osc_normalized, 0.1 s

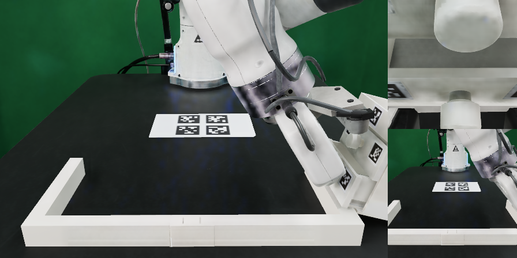R 595 135 64, 2 54 -84, 100 -3 0, 39. Camera 1018 -33 296, -92 1 -39, 2 100 -2

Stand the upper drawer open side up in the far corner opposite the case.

[-0.001, 0.004, -0.002, -0.002, 0.005, 0.000, 0.01]
